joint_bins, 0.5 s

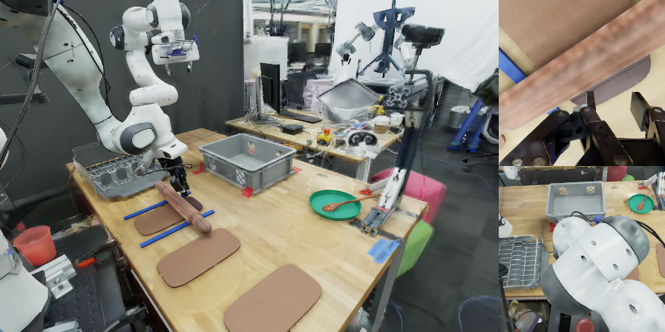R joints 63 35 -24 -133 25 172 47, 465 273 76, 21 -4 -98, 48 87 7, 41. Camera 219 -526 546, 51 75 -43, 81 -58 -5

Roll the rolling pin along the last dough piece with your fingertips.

127 128 129 128 126 128 130 121
